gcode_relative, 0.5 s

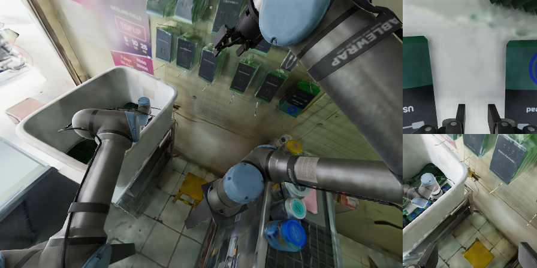R 370 -353 435, 48 3 -88, 2 -100 -2, 88. L 716 -93 -363, -1 -1 -100, 70 -71 0, 28. Camera -59 -40 663, 49 -36 -80, -37 -91 19

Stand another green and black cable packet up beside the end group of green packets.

T2 G91 G1 X0.9 Y-0.6 Z-3.1 A0.0 B0.0 C0.0 S28.2
